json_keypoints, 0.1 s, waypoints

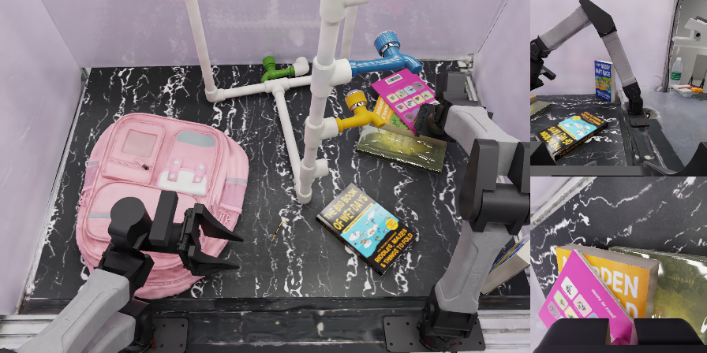R 504 -344 62, 50 -20 -84, -79 30 -54, 0. L 119 95 172, -11 -99 -1, -99 11 2, 52. Camera -175 17 953, 51 2 -86, 0 -100 -3
{"right": {"points": [443.5, -320.4, 163.3, 511.7, -347.1, 67.7, 496.0, -341.2, 56.9]}, "left": {"points": [132.6, 214.0, 172.4, 83.5, 98.7, 172.4, 155.0, 90.7, 171.1]}}

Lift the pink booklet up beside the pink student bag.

{"right": {"points": [410.9, -310.5, 147.8, 473.8, -337.8, 48.8, 457.5, -331.8, 38.8]}, "left": {"points": [131.5, 213.7, 172.7, 83.1, 98.2, 173.4, 154.9, 90.6, 171.7]}}
